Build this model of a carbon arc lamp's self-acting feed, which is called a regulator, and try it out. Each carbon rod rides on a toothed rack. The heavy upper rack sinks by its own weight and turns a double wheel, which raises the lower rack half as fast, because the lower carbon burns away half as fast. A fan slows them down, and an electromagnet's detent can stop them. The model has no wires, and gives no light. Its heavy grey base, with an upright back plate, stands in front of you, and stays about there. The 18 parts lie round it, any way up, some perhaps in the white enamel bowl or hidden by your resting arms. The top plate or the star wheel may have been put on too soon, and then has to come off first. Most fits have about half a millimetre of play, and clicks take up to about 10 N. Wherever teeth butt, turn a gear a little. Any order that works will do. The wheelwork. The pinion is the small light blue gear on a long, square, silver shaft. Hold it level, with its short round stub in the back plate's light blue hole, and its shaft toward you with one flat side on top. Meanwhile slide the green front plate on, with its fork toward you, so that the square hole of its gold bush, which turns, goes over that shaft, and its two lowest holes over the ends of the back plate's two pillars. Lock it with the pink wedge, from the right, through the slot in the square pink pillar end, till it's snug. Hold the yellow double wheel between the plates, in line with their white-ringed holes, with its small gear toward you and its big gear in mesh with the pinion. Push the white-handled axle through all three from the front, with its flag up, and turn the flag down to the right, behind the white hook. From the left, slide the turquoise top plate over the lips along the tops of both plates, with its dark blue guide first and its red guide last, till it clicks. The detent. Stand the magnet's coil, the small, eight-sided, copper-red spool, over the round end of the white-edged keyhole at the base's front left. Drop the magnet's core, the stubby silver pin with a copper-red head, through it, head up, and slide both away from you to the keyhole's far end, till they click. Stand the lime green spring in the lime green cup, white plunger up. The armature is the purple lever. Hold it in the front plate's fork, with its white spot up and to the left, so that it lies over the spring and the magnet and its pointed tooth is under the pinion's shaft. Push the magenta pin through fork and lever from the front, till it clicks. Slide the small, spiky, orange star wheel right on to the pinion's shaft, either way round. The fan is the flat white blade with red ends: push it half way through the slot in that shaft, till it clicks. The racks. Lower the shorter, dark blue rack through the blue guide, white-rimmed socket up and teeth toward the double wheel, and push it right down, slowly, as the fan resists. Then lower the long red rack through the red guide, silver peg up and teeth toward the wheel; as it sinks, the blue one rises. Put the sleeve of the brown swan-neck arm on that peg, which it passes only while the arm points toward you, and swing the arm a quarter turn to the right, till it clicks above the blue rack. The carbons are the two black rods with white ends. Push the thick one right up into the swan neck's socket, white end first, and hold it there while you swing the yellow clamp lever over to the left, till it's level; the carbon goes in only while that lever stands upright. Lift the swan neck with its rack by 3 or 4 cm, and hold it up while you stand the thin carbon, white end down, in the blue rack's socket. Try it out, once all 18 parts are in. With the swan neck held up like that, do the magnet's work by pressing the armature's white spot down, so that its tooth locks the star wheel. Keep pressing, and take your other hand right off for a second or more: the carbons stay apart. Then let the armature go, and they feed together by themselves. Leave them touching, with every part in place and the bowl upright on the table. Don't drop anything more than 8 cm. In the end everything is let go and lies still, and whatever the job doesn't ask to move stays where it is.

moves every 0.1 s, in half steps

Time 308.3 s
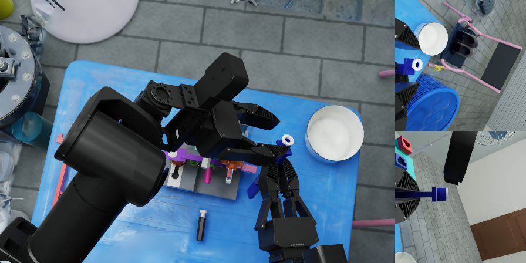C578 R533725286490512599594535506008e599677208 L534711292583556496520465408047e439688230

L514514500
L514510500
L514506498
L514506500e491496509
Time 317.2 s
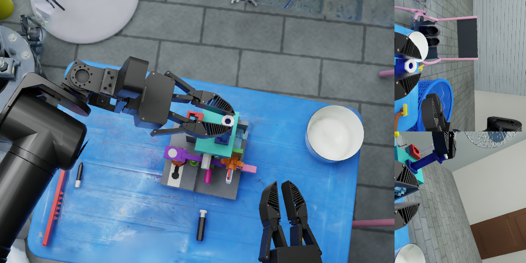C578 R534724275490512599594534506020e601675202 L514713299595526481480500402020e420683234

L500516500
L500516500
L500516500
L500516500
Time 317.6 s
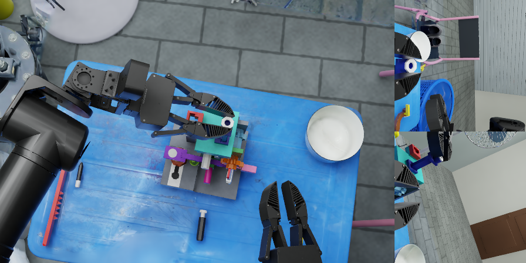C578 R534724275490512599594534506020e601675202 L514716299595526480480500402020e421684235

L500510498
L500512498
L500516500
L500520500e495496507
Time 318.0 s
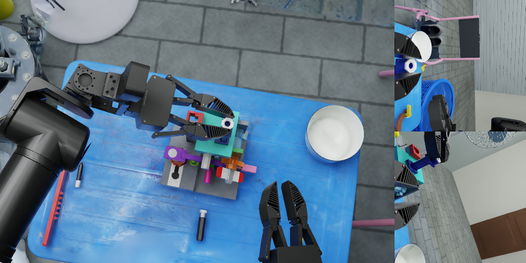C578 R534724275490512599594534506021e601675202 L514718299595525480480500402020e422684235

L498520498e493496507
L498522498
L498522498
L498522498
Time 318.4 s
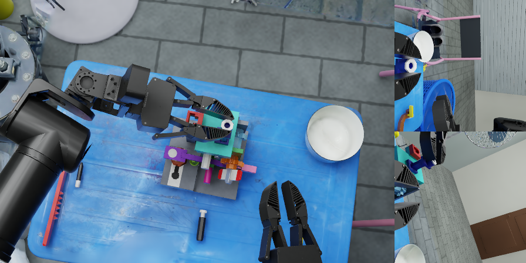C578 R534724275490512599594534506021e601675202 L514721299595525480480501402020e422683236

L498520500
L498522500
L498522498
L498522498
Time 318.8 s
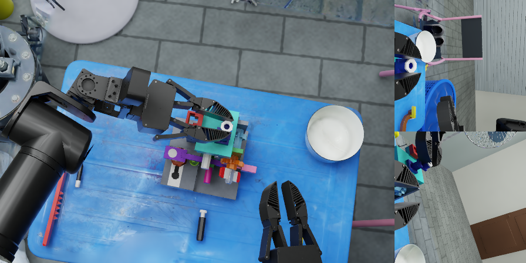C578 R534724275490512599594534506021e601675202 L514724300595525480480501402020e423683237

L498522498
L498516498
L498514498e491494507
L498512500e491494509
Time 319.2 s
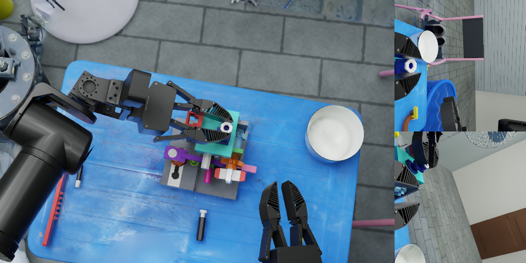C578 R534724275490512599594534506021e601675202 L515726300595525480480500402020e424683238

L498510498
L498506498
L498506498
L498506498
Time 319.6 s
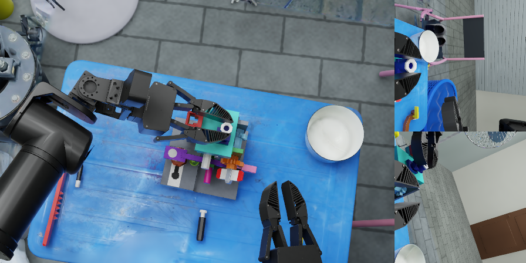C578 R534724275490512599594534506021e601675202 L515726299595525480480500402020e424683239

L498506498
L498504498
L498504498
hold
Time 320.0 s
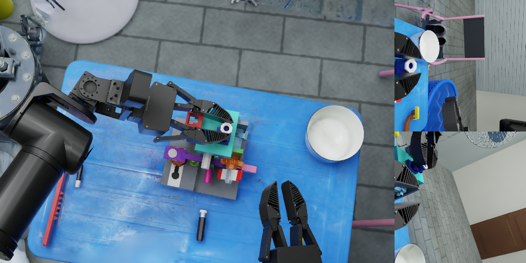C578 R534724275490512599594534506021e601675202 L515727299595526480480500402020e424683239

hold
hold
hold
hold
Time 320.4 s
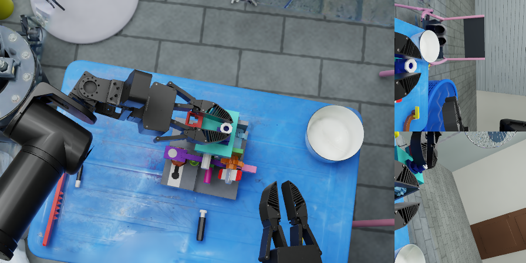C578 R534724275490512599594534506021e601675202 L514727299595526480480500402020e423683239

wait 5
L500500500500500500514
L500500500500500500514
L500500500500500500512
L502496502502498500505
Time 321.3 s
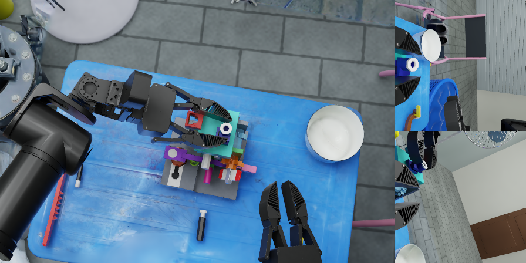C578 R534724275490512599594534506021e601675202 L514728299594527480480500402032e423683239

L502496504
L504492504
L504492504
L502494504
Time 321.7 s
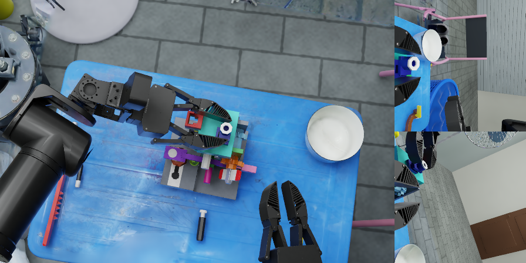C578 R534724275490512599594534506021e601675202 L514728299594527481480500402032e422683238

L485490508
L465486510
L423488513
L397488514
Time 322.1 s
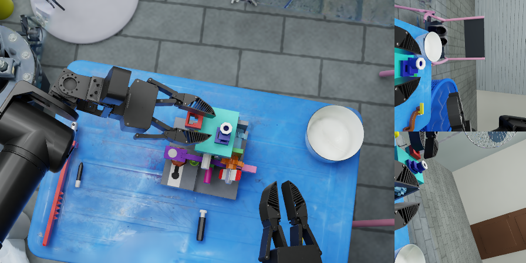C578 R534724275490512599594534506021e601675202 L504725301595526480480501402032e418681238

L376500510496498504500
L369510503496498504500
L365514500497496506500
L367516501495496509500
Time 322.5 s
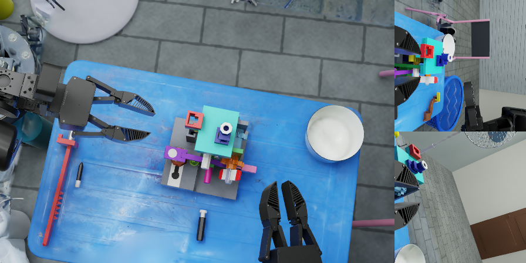C578 R534724275490512599594534506021e601675202 L481725301594528481480499402032e409678236

L369522499484492520500
L371528499475486531500
L399530494469478544500
L432536490462474555500
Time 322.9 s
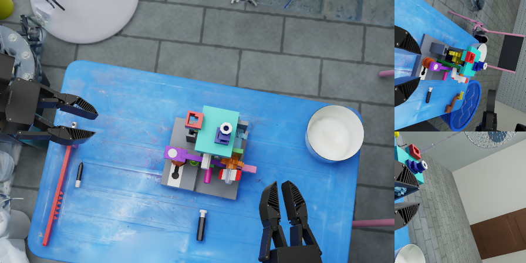C578 R534724275490512599594534506021e601675202 L454732302586549485498475403032e394669232

L459534481460474557500
L472532481460470555500
L476532481464468555500
L476530487466466556500
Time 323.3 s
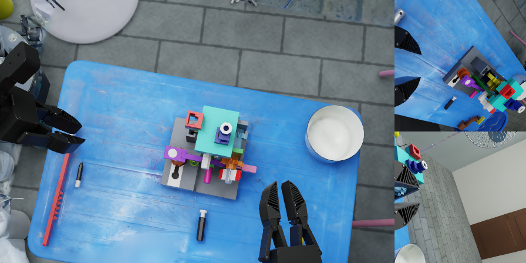C578 R534724275490512599594534506021e601675202 L447739299567573486531455416032e388663231

L475528489470464556500
L479526492474462553500
L479528490474458555500
L487530495484472538500
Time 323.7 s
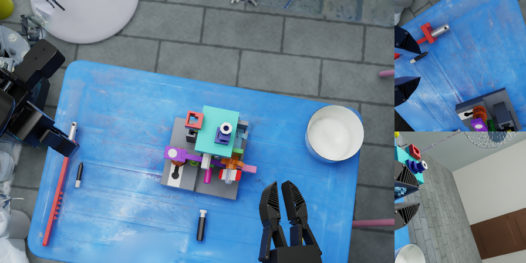C578 R534724275490512599594534506021e601675202 L441747296536592483572461442032e395666241

L486514498488476532500
L463518496485462546500
L453522495479448565500e539466578
L450540488480442573500e552488564
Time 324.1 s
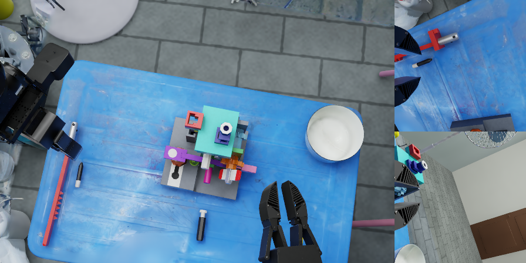C578 R534724275490512599594534506021e601675202 L440753294521596482585473455032e398661250

L450554482479438577500e559502554
L450556482482446567500e551504544
L447556478482456556500e544504535
L450540482485470542500e531502525
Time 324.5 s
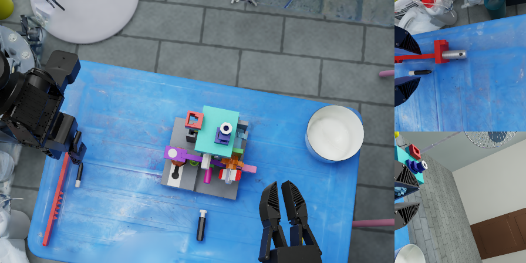C578 R534724275490512599594534506021e601675202 L436761292500597477597494476032e403662255

L466520488490486521500e516500512
L488504497498496504500
L496500500
L496500498
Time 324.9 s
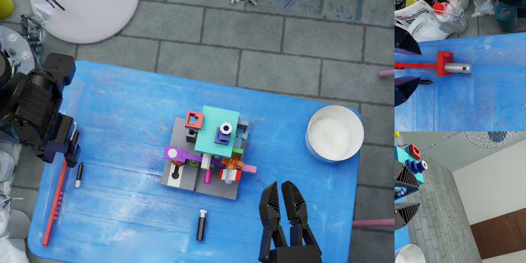C578 R534724275490512599594534506021e601675202 L433763292496597475598499480032e405662256

hold
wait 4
L500514496
L499528492500502502500
L503522492
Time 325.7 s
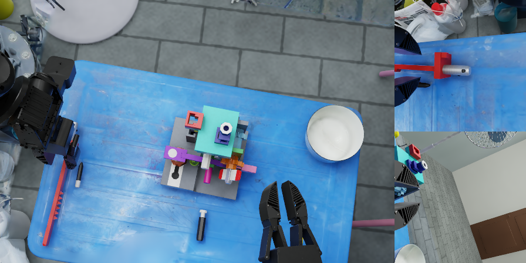C578 R534724275490512599594534506021e601675202 L433765291495597476598500480032e406662256

L503518492
L500520496e503494510
L501520494e503492510
L496512498
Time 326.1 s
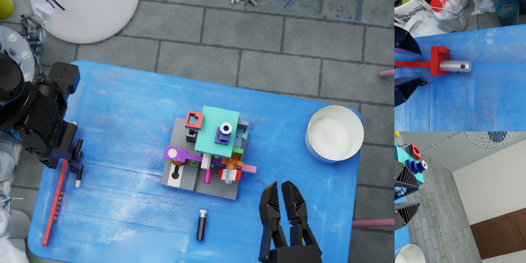C578 R534724275490512599594534506021e601675202 L433769290495597475598499480032e406662257

L494512499
L498514496
L502514496
L502510496
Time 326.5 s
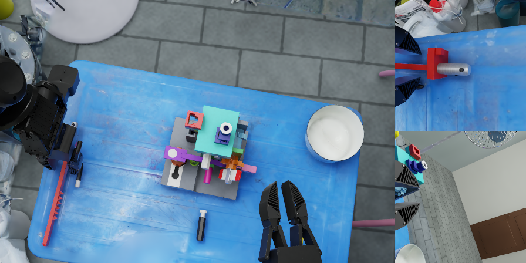C578 R534724275490512599594534506021e601675202 L433771289495597475598500480032e407662257

L502506498498500500468
L500506498500500500468
L500502500500500500478
L500502500500500500493e497492506
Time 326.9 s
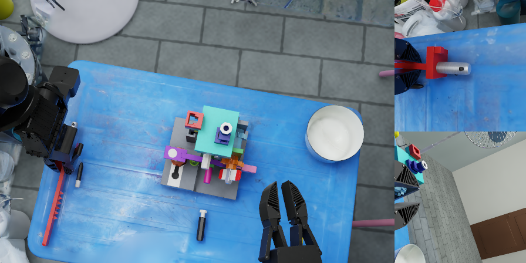C578 R534724275490512599594534506021e601675202 L433772289495597475598499480008e407662257

L500502500500500500493e499492506
L498500500500500500493
hold
hold
L500476500
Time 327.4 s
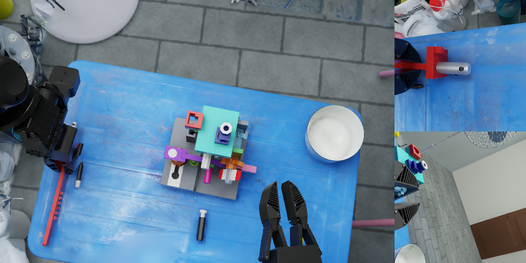C578 R534724275490512599594534506021e601675202 L433771289495597475598500480008e406661257

L500452500
L524422499515500494493
L548404496531502490493
L567396488541504485493
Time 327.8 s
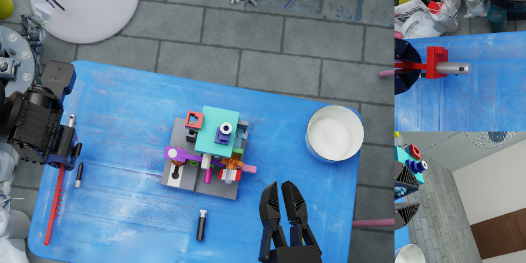C578 R534724275490512599594534506021e601675202 L436758289497599486598500481008e394658250

L583392484546504483493
L584388482549504484493
L586388480549504484493
L587390486549502486493
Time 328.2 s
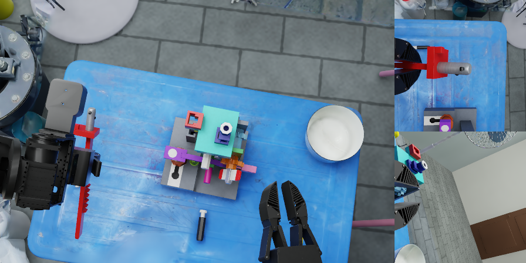C578 R534724275490512599594534506021e601675202 L452736289507597522598498479008e380651235

L587390488551502486493
L591394502552502484493
L592398509553502486493
L595406521553500486493
